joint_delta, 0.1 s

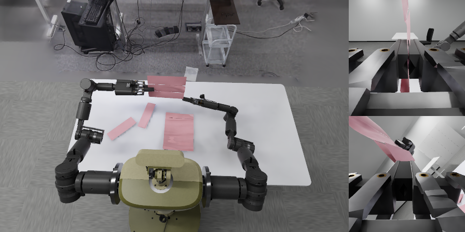R joints -48 84 104 -25 97 106 -58, 538 -104 305, 2 96 29, 63 21 -74, 0. L joints -137 -83 103 -72 -101 79 63, 539 94 404, 1 -100 0, -100 -1 1, 1. Camera -142 -41 1379, 46 0 -89, 4 -100 2

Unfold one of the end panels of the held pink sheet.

R471508507446507488614500 L503499505495502501495499
